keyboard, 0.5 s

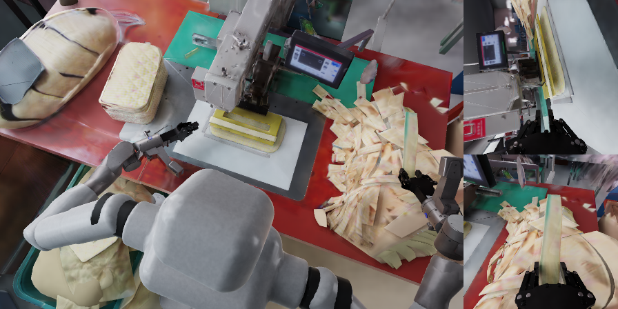R 535 852 268, 9 62 78, 99 -1 -11, 39. L -133 982 490, 83 21 52, -18 98 -11, 13. Camera 1050, 0 93 36, 100 0 0

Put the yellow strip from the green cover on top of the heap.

R> f7 z18
